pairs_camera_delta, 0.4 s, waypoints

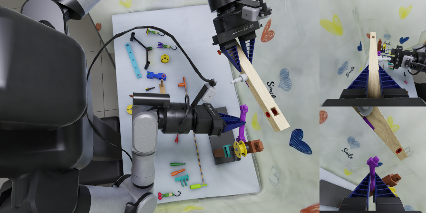R 237 42 588, 99 -2 12, 12 47 -87, 14. L 225 -105 537, 35 92 18, -92 37 -10, 26. Camera 970, 0 -27 -96

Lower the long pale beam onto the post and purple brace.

R: position x=+0 y=+0 z=+0 grip=-14 | L: position x=+15 y=+39 z=-3 rotation rx=+1.3 ry=+1.5 rz=+7.6 grip=-14
